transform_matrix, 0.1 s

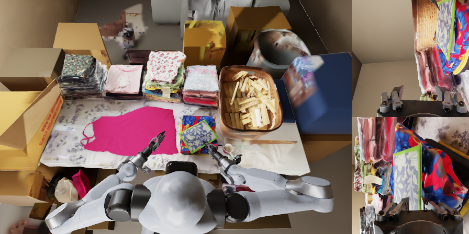R 406 -161 148, 75 50 -43, -36 -23 -90, 23. L 413 93 238, 80 -61 0, 4 5 -100, 64. Camera -94 18 1323, 50 1 -86, 4 -100 2
right matrix: 0.551 -0.357 0.754 0.406 -0.834 -0.235 0.499 -0.161 -0.001 -0.904 -0.427 0.148; gripper: 0.023
left matrix: -0.605 0.039 0.795 0.413 -0.793 0.052 -0.607 0.093 -0.065 -0.998 -0.001 0.238; gripper: 0.064

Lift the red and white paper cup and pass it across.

right matrix: 0.551 -0.381 0.742 0.389 -0.835 -0.249 0.491 -0.171 -0.002 -0.890 -0.456 0.152; gripper: 0.026
left matrix: -0.605 0.040 0.795 0.413 -0.794 0.053 -0.606 0.093 -0.066 -0.998 0.000 0.238
